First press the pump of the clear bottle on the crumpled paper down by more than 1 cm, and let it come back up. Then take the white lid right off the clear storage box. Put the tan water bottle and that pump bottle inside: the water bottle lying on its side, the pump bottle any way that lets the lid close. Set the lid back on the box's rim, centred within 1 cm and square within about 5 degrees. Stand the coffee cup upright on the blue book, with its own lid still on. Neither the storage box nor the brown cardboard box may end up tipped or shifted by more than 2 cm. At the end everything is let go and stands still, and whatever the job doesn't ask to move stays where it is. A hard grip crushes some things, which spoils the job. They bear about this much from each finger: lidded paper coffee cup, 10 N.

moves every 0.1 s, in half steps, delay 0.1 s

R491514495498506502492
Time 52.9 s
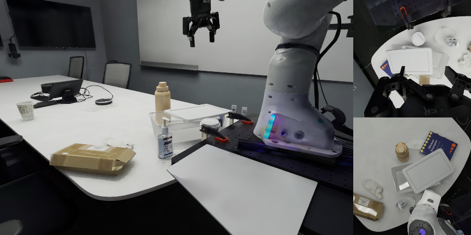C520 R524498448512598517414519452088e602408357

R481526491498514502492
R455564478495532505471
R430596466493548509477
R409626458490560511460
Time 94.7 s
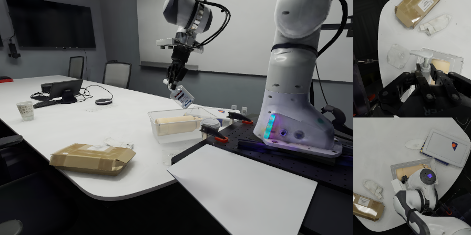C520 R492541459474595483449501586026e563400404

R524634574517534436490
R514614560511526449490
R513588554508520459490
R512554544504512472490
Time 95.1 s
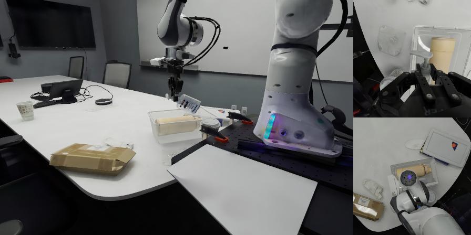C520 R495557467499600494464505593026e549406411

R514526534502508482490
R517508526500506488490
R518500519499504490490
R518498515499504490490
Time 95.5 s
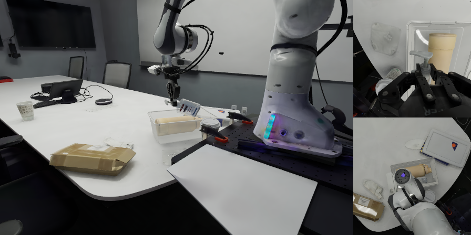C520 R495562470504600496468505595026e542410413

R518500513497502490490
R517500508497502490490
R512502504497502492490
R506502501
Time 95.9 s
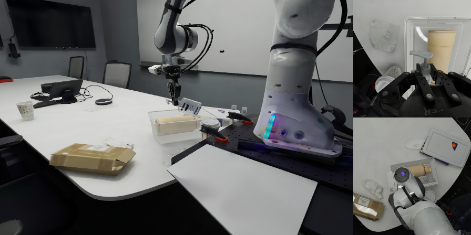C520 R496561472507600496469506595026e542410414

hold
hold
hold
hold
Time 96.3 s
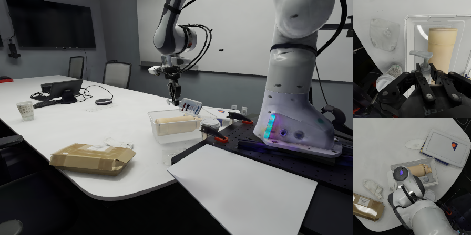C520 R497562472509599496470507595026e541410414

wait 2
R500518500
R500538500
R500572500
R494598501
R490614503
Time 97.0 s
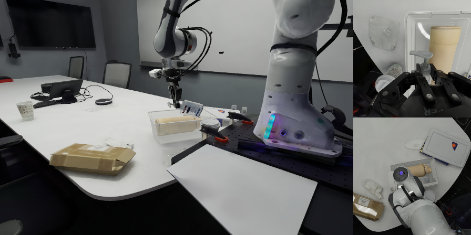C520 R498566471511599496470508595026e538413415

R489620505
R491602507499500506490
R491584509499500508490
R489560509499500508490
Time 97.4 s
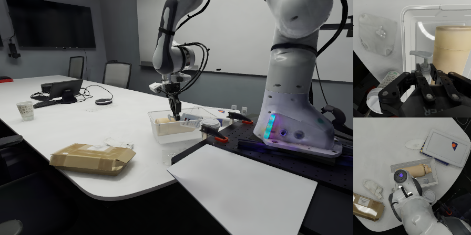C520 R498581470512599496471508595026e529421420

R489542509499498508490
R489524507499498508490
R489512505499498508490
R490508503499500508514
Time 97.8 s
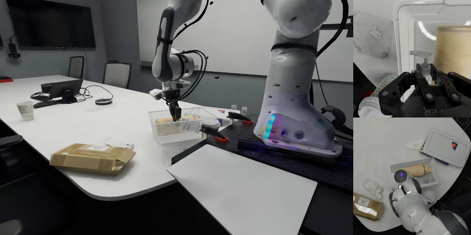C520 R498588471513599496470508595026e525426423

R490506503499500510508
R492506501499500508508
R492506499499500508500
R496506499499498506500
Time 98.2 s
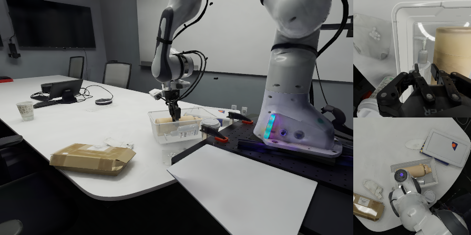C520 R497588472511599495471508595034e525426424

R498504500
hold
hold
hold
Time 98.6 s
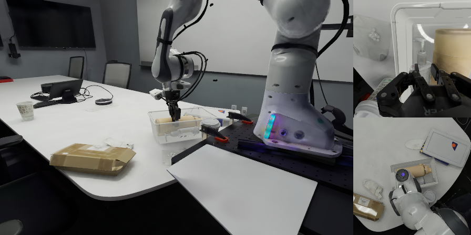C520 R497588472509599495470507595034e525427425

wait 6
R500482498
R500464500
R496432501
R496402501
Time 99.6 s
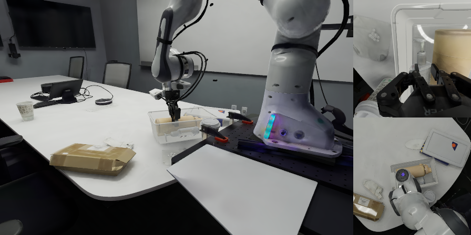C520 R496587472508600496470507595034e526426424

R499370496
R503352492
R542370520498510498505
R580396547500522500505
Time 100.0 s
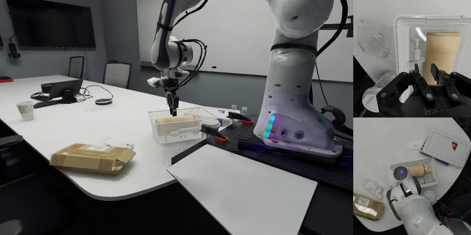C520 R494573475507600496469506595035e531418419

R619444578500532500509
R638482597500536500505
R641506606500536500514
R635516609502536502510
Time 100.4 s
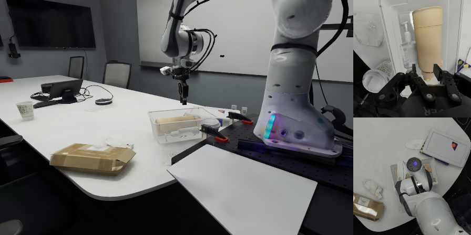C520 R509564487505600497484504599045e540413420

R626524616504536503508e523528572
R619528623504536503500e520538577
R616530629504536503500
R611532632503536504500
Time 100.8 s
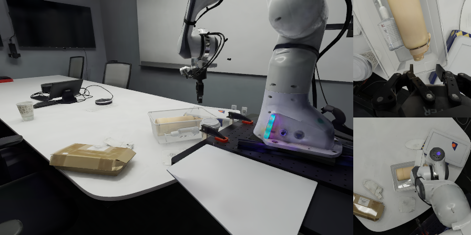C520 R531566503502600498504502600055e545415429

R597532620504532503500
R582532608502528502500
R554526582500520502500
R532520561500514502500
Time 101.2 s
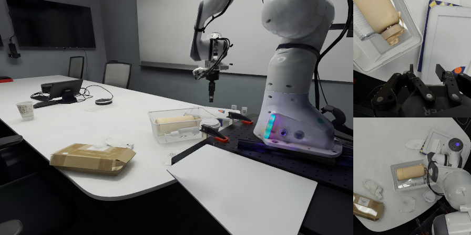C520 R549570520501600501521499598055e549421438

R509514536498508502500
R495508520
R488504511
R489502509
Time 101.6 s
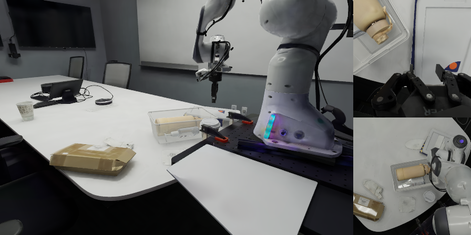C520 R553572525501600502525498597055e549424442

R491500507
R495500505
R497500504
hold
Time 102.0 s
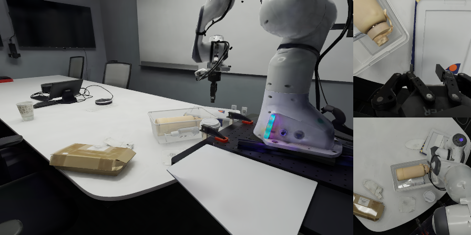C520 R551572526500600501525499597055e549425443

hold
hold
hold
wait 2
R502516498
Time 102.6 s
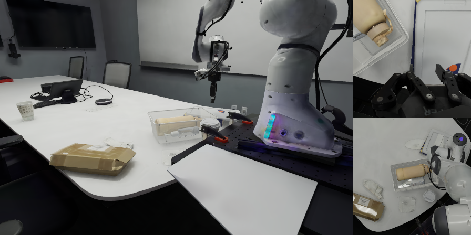C520 R551572526500600500525500597055e549425443

R503532496
R505564495
R508592499
R510600503
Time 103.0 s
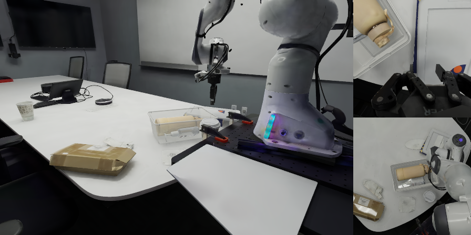C520 R551577524499600498527502596055e549428445

R511600508504494499500
R508578513504492499500
R506556517506492499500
R504534517506494499500
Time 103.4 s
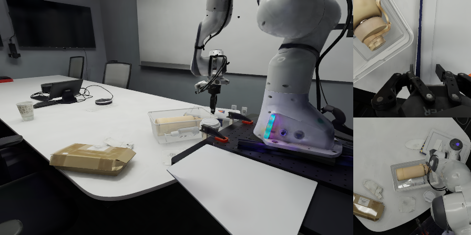C520 R552590523500600497527502596055e548436451

R502522516506494501500
R502510512506494501500
R504504513506494501500
R505500511504494499500
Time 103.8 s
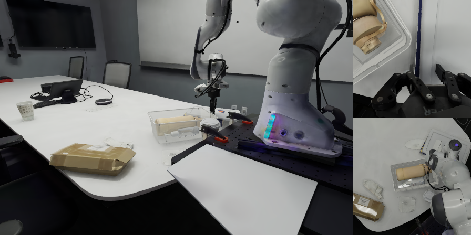C520 R552594524500600498527502596055e548439453

R505500509504494499500
R505500509504494499460
R505502507504494499460
R505502507504494499460
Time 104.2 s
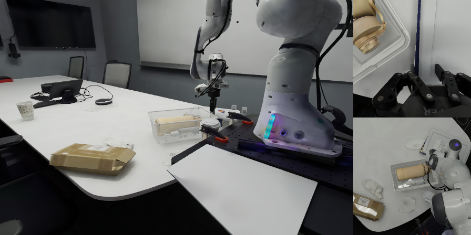C520 R552594524499600498527502596047e548439454

R504502503502496498460
R502500500502498498467
R502500498500498500474
R502488498500500500475
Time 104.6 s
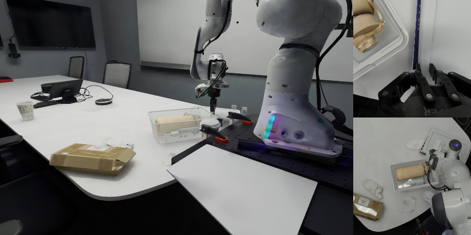C520 R552594525500600500525500597026e548440454

R502478498500500500475
R502458498
R502438498
R501422496
R497414490
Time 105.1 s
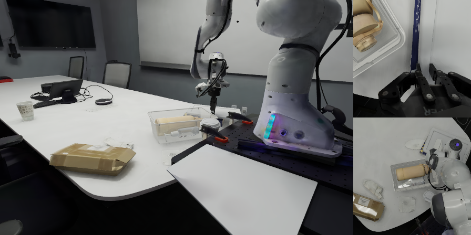C520 R552592527500600501525499597026e548438453

R499428480
R499448476
R502464472
R503474474494500497490
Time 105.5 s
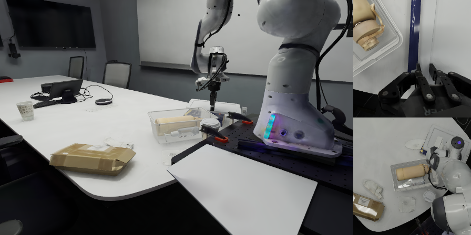C520 R552585528499600502525498597026e548434450

R505478476494500497490
R503478478
R502478482
R500482488
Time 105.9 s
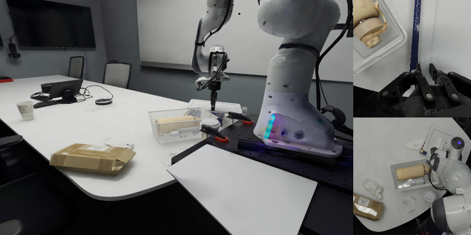C520 R552584526500600501524499597026e548433449

R499488492
R500496498
hold
R502504502
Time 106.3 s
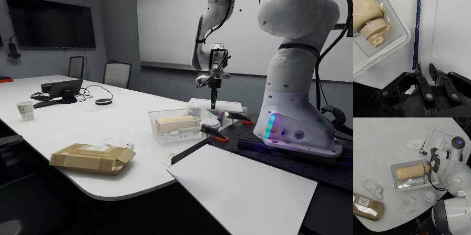C520 R552582524500600500525500597026e548430448

R501506504
R499504504
R499504504
R499504504
R499504504
R499504504
R499504504
R499486504
R500470502
R498420500
R493372495
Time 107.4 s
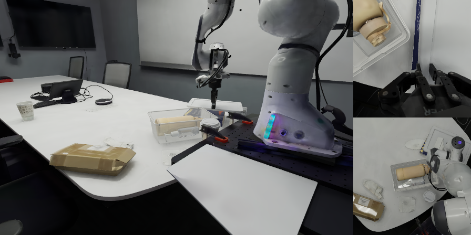C520 R553580525501600500525500597026e548429446

R484330484500498500490
R478308467500496502490
R459314430497486504490
R443332400497476504490
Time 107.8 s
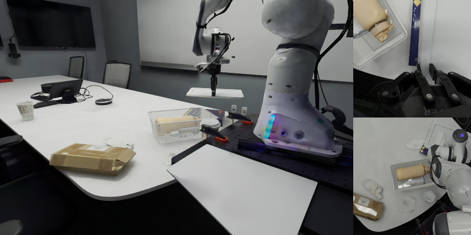C520 R551559527504600501523499597026e550419436

R421376364497462506490
R406414342497454506490
R398458329497448506490
R396486325497446506490
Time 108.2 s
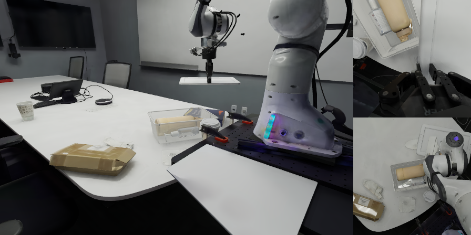C520 R540541511505600500504500600026e559406419

R398514331499452506490
R398534343503456506490
R404560356503466506490
R411580367503472506490
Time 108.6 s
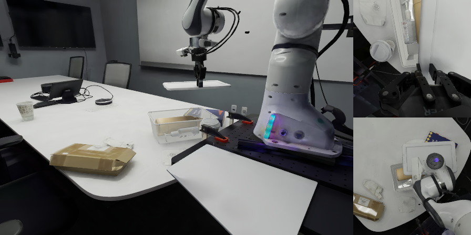C520 R525544486505600499479502598026e563401410

R426588391503482506490
R437594415503490504490
R455578446
R466562467
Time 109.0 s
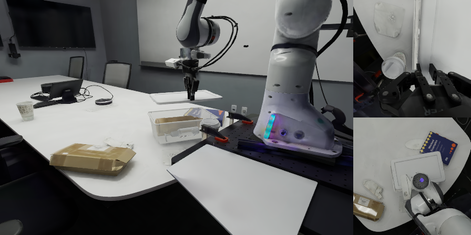C520 R514556469504600500469501595026e557403409

R478538487
R484518498501504504490
R487506504501504506490
R485500506501504506490
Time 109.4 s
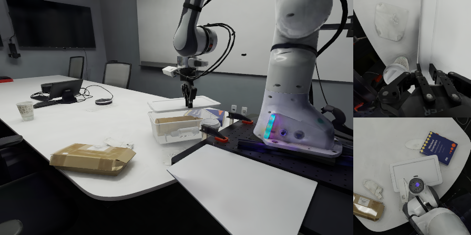C520 R512562465506600500468502595026e551405411

R485500506503502506490
R485500506503502506490
R489500505
R496502501
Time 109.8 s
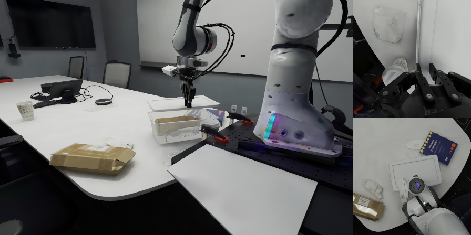C520 R511562466503600501470500595026e551405411

hold
R504502503
R504502501
hold
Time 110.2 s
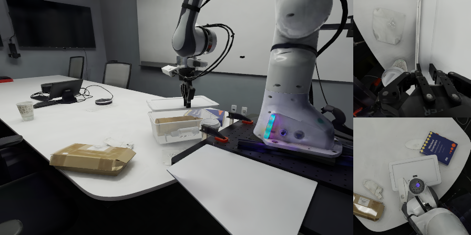C520 R510562466503600501470500595026e550405411

hold
hold
hold
hold
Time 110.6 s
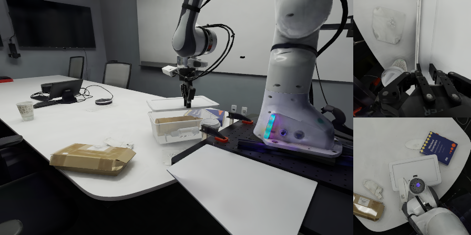C520 R510562466503600501470500595026e550405412

R500516498
R498532498
R498554498
R498568498
R500566500
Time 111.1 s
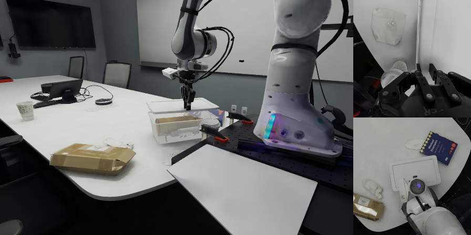C520 R510566465501600501470499595026e547407413

R497560506
R495544509
R490532513
R490520511
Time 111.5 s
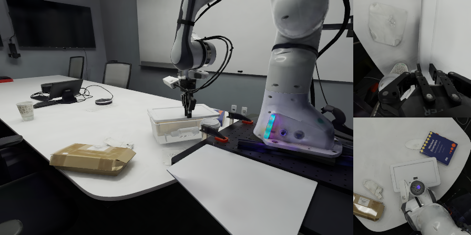C520 R511574464502600501470500595026e541412418

R490510511
R491504509
R491502509
R491502507
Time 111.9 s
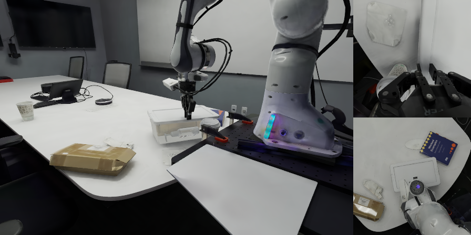C520 R511576464503600501470500595026e540413419

R493502507
R495502505498500500529
R497504504498500500529
R498502502498500498528
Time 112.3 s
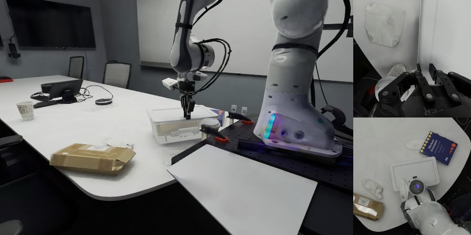C520 R510576465502600502470499595030e539413420

R500502498498500498520
R503502496498500498512
R503500494
R503500496
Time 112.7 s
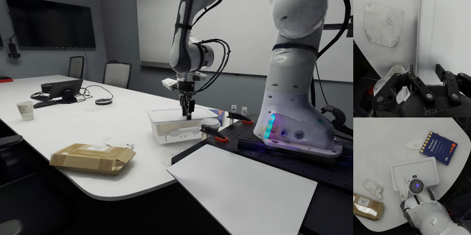C520 R510576466502600501470499595054e539414420

hold
hold
hold
R500482500
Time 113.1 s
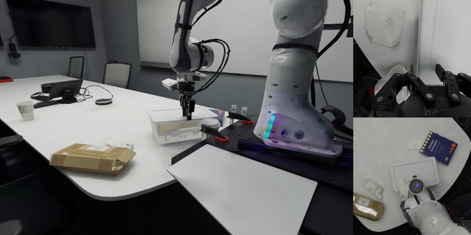C520 R510577465503600501470500595054e539414420

R500466500
R503452494503500496518
R504442484503498492518
R508450467506496483517
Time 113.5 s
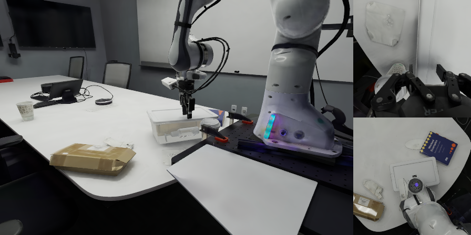C520 R510574466505600501469500595062e539413417

R513464449509494475509
R519478432515492466505
R523488422517492460500
R528494415523488451513
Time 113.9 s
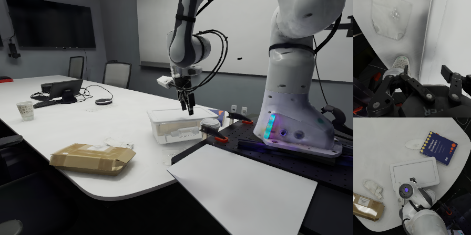C520 R511570460519598506464501593077e538410407

R532500411528486441510
R533518420535482432508
R531534436542478427500
R521556464548476426500
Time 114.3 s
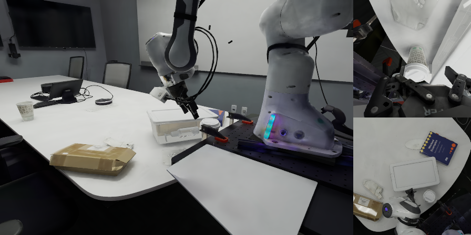C520 R516569444547587518458504590089e531412393

R514576486550474428500e344676354
R507590505549476434500e353704359
R504600515544478439500
R502590518536484454500
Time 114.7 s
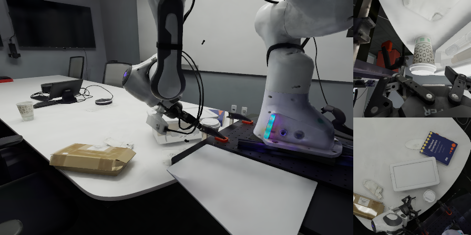C520 R518576438569559541447502585089e514430374

R500574518527490465500e442664424
R500548516517496480500e468608453
R496526512509498491500
R497510508
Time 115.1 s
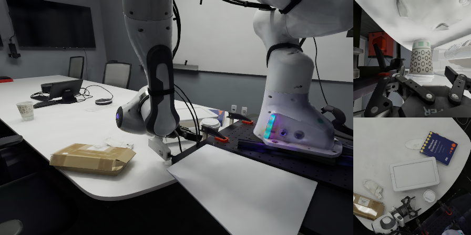C520 R519586440575540553442500582089e504452363

R499500506
hold
hold
R504500497
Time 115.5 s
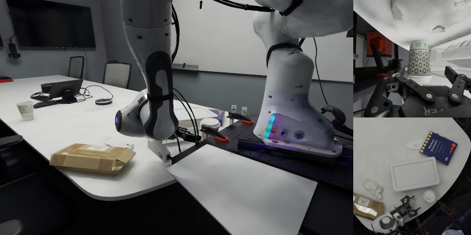C520 R518587441575539554442499581089e504454361

R504502497
R504502497
R502502498
hold
